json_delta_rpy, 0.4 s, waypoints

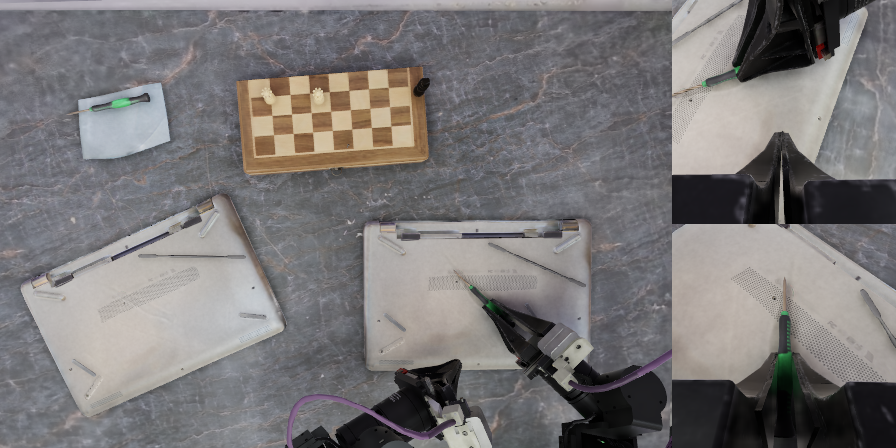R 306 -236 37, 67 69 -29, 71 -70 -2, 12. L 232 -166 83, 39 -86 -34, -91 -41 0, 0. Camera 457 5 739, -3 0 -100, 0 -100 0

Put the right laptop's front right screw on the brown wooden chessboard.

{"right": {"position": {"x": -26.8, "y": -13.8, "z": 24.2}, "rotation": {"roll": 7.0, "pitch": 22.8, "yaw": -8.1}, "grip": 0.00}, "left": {"position": {"x": 0.7, "y": -0.3, "z": -0.5}, "rotation": {"roll": 0.6, "pitch": 0.3, "yaw": 0.4}}}
